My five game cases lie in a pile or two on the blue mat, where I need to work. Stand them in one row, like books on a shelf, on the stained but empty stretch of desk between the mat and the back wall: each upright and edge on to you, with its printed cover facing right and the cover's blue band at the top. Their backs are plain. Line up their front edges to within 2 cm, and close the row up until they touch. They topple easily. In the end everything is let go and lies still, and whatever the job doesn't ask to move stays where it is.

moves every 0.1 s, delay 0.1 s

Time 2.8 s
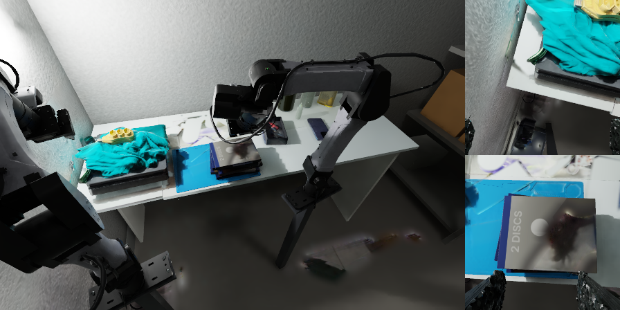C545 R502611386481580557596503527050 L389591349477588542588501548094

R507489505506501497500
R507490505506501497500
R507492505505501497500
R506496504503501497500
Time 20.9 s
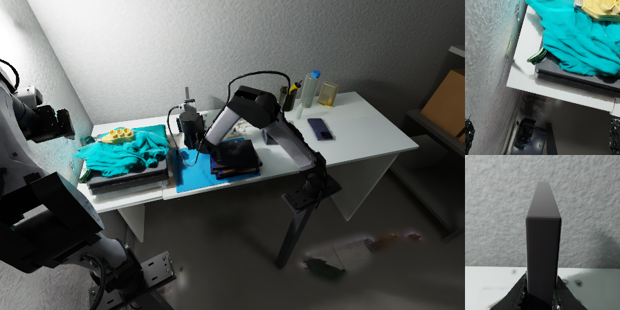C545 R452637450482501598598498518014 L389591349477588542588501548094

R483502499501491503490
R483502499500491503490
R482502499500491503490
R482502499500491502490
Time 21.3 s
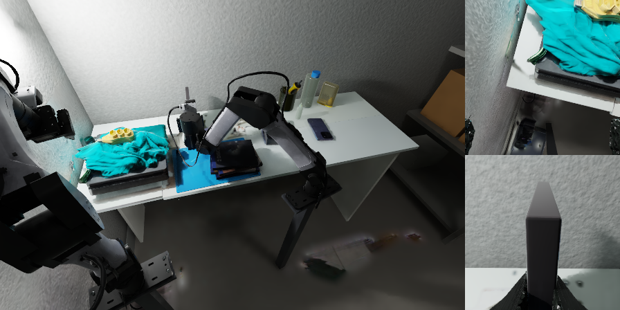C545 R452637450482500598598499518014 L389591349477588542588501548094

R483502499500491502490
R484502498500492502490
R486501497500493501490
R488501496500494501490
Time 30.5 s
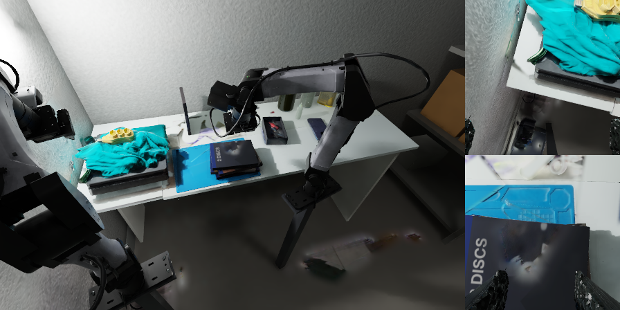C545 R502630407494587548598495522047 L389591349477588542588501548094

R475526531485497501500
R476518525488498503500
R474516524489497505500
R474516525488497505500
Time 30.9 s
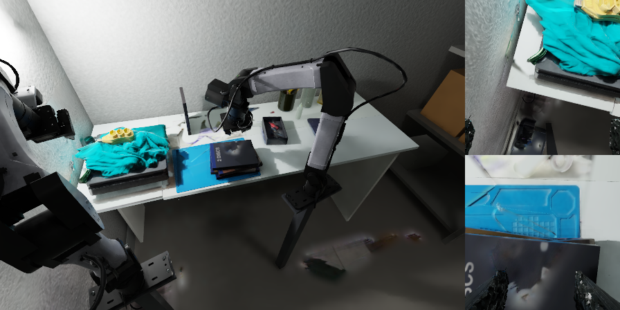C545 R500638415498593538597493522047 L389591349477588542588501548094

R473518528488497504500
R478517526489498504500
R481517517491498504500
R482516512493498505500
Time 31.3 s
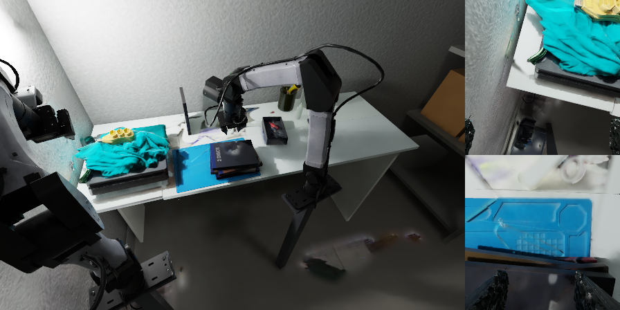C545 R497644423499596529597494523047 L389591349477588542588501548094

R483516510494499505500
R484514510495499505500
R485512508496500505500
R486512507497500505500
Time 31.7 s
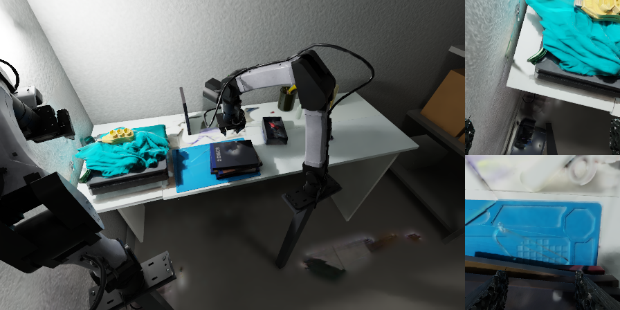C545 R496648424499597525597494525047 L389591349477588542588501548094

R487512506497500505500
R488514505497501505500
R490517504497501504500
R493518503496501503500
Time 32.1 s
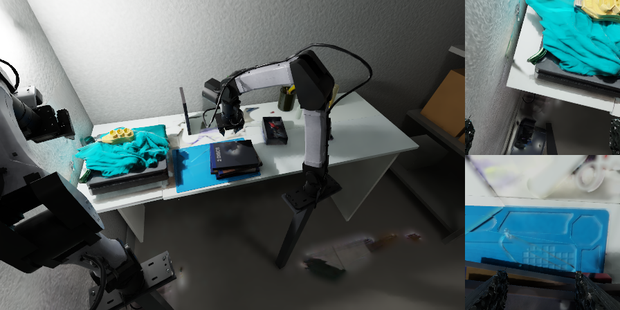C545 R494648425496596526597497526047 L389591349477588542588501548094

R494517502496501502500
R494515501496501502500
R495513501496501502500
R495513501496501502500
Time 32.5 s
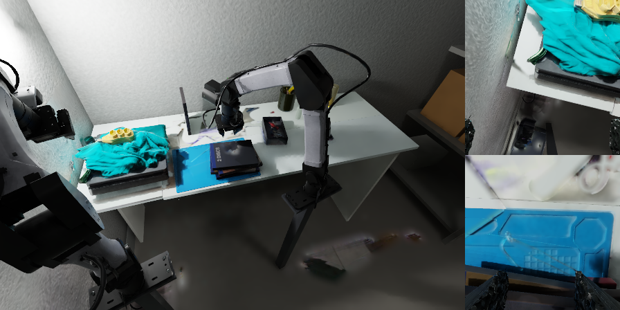C545 R493650425496596527597497526047 L389591349477588542588501548094

R495512501496501502500
R495512501496501502500
R496510501496501502500
R497506501497501501500
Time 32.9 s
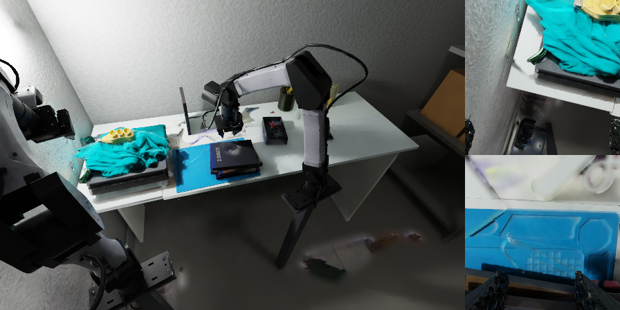C545 R493652426495597524597498525047 L389591349477588542588501548094

R498502500
hold
R499498500
R499498501
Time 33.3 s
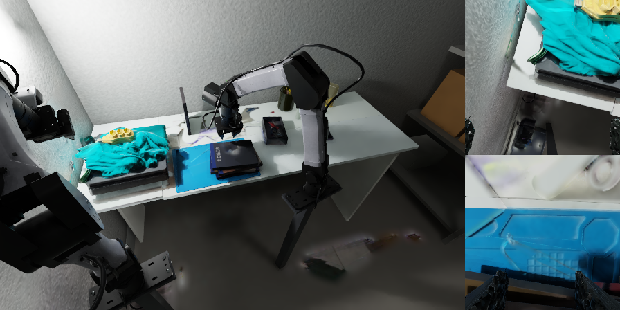C545 R493653425495597523597499525047 L389591349477588542588501548094

R499498501
R499498501
R499498501
R499498501
R499498501
R499498501
R499498501
R499498501
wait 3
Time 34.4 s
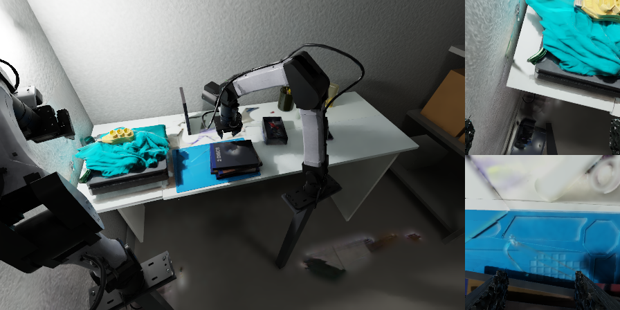C545 R492653426494597523597500525047 L389591349477588542588501548094

hold
R503502491496500499500
R505504481492500498500
R508505471488500497500
R511506463484500496500
R512505459482500495500
R513504457482500495500
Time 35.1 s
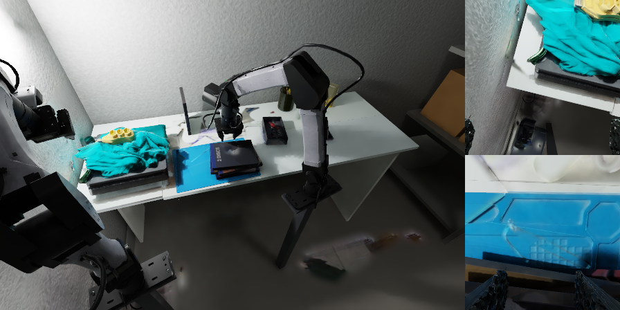C545 R493654422496599516597500524047 L389591349477588542588501548094

R512503464484500495500
R510502471488500496500
R509501478491500496500
R507501483493499497500
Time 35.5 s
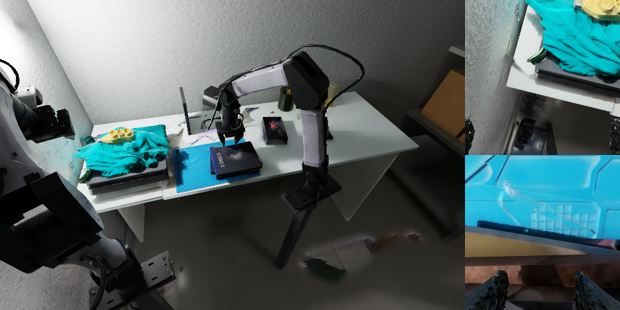C545 R495654415498600505597501524047 L389591349477588542588501548094

R506501485494499497500
R506500487495499497500
R505482490500499499500
R504464493504499500500
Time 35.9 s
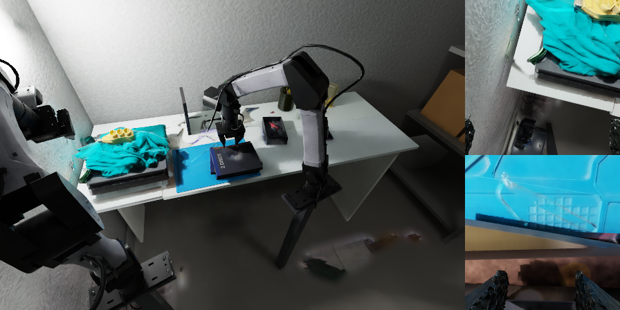C545 R495654414499600503597500524047 L389591349477588542588501548094

R505458488509493498500
R507455483513488496500
R512466479515483492500
R515476479516481489500
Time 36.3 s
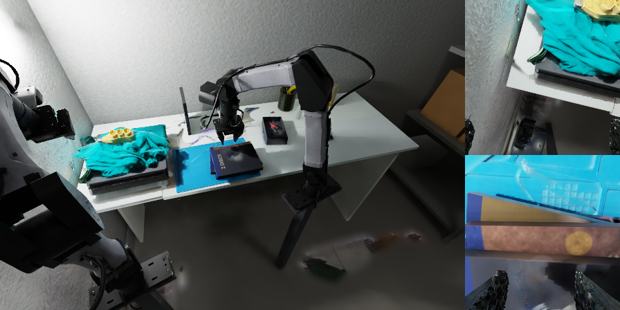C545 R494646409499600509595498531047 L389591349477588542588501548094

R517486483517481488500
R519491484518480488500
R522495484518480487500
R522495485519480487500
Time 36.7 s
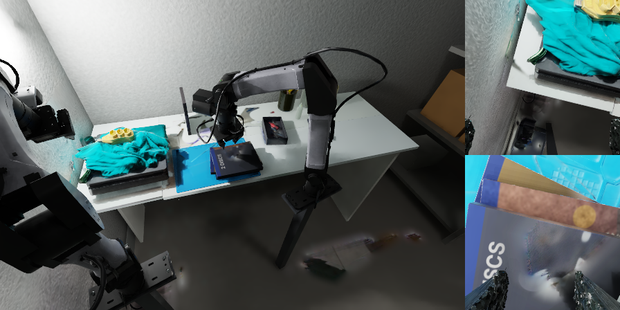C545 R494643401504597522586485548047 L389591349477588542588501548094

R520494486519480488500
R519494487519480488500
R519493488520480489500
R518493488520479489500
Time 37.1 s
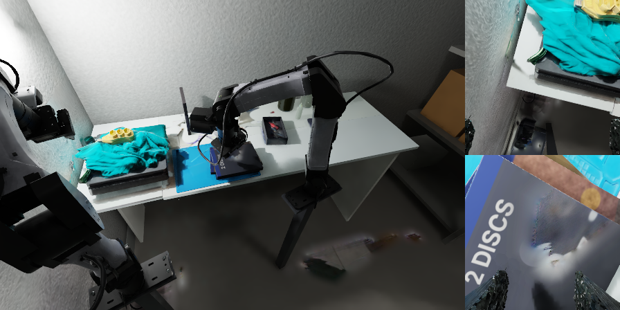C545 R496643393507593537572470562047 L389591349477588542588501548094

R519493489520479489500
R517492490520480489500
R517492490520480489500
R517491490520480489500
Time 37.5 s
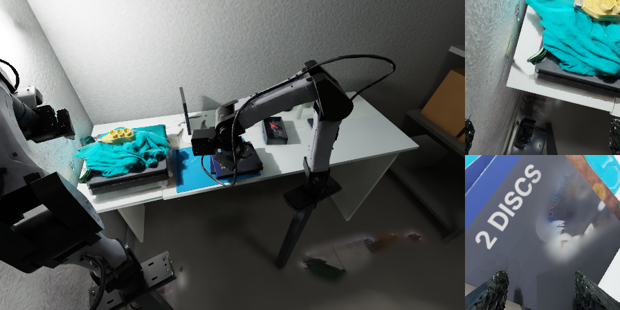C545 R498644385506586551554454570047 L389591349477588542588501548094

R518492490521479488500
R518493491521479488500
R517493492521479488500
R516494492521480488500
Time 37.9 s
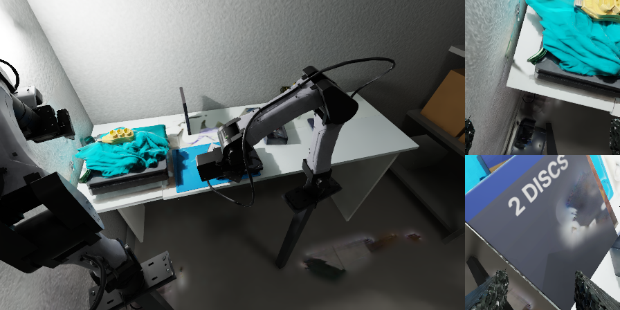C545 R500644377499577563535441573047 L389591349477588542588501548094

R515495493522480487500
R515498493523479486500
R515503497523479486500
R515507501523479487500
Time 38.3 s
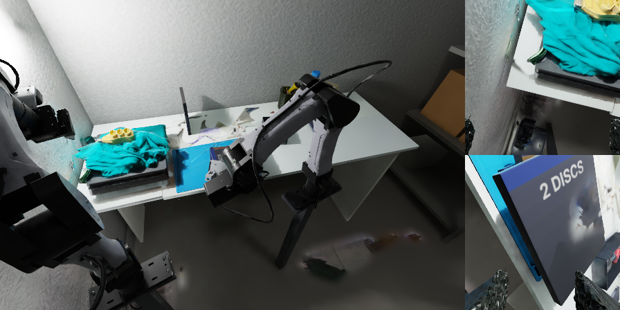C545 R502644370491568573514429569047 L389591349477588542588501548094

R512511506522481488500
R507513508519483490500
R501511508515485494500
R496508510511489497500
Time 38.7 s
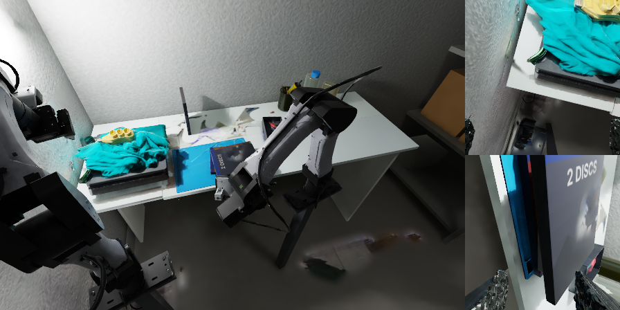C545 R506649369486558580494418558047 L389591349477588542588501548094

R494504510509491499500
R494504511508493500500
R495504512507495499500
R496504513507496499500
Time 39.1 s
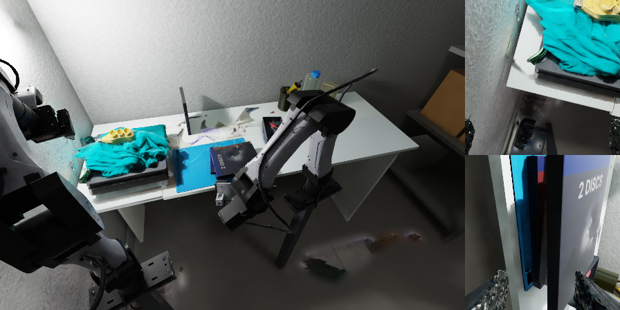C545 R504652370481555581490417555047 L389591349477588542588501548094

R496504514507497499500
R498502513507497499500
R500500511507497499500
R502498510507497499500
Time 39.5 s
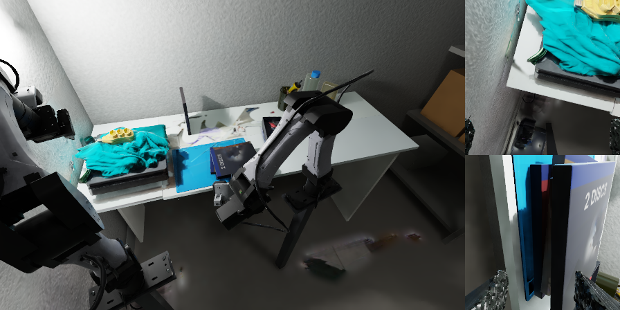C545 R502654371480555581489417554047 L389591349477588542588501548094

R503498510507497499500
R503497510507497499500
R504497510507498499500
R502497508505498499500
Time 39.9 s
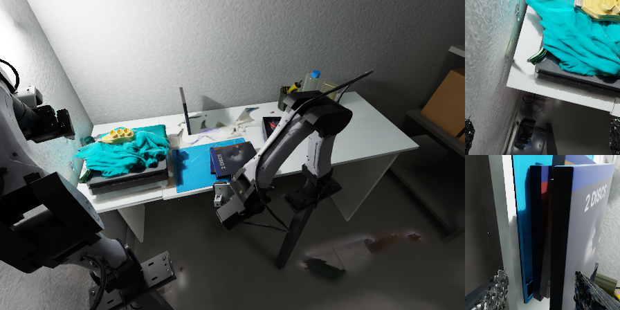C545 R502654371479554582488416552047 L389591349477588542588501548094

R501497505503499500500
R500498503
hold
hold
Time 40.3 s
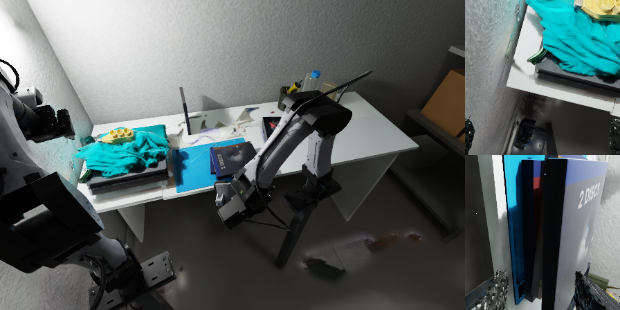C545 R503653373479551584487414549047 L389591349477588542588501548094

hold
hold
R494500506
R487500512
R482500517
